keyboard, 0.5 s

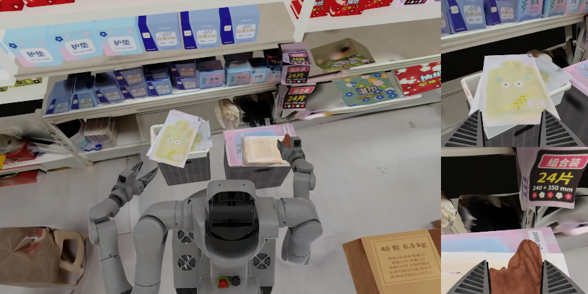R 356 1247 694, -1 62 79, 100 -1 2, 61. L -319 1139 498, 31 50 81, 93 0 -36, 69. Camera 1818, 1 88 47, 100 -1 0

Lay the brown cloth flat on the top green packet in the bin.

R> a71 r18 w5 q5 x41
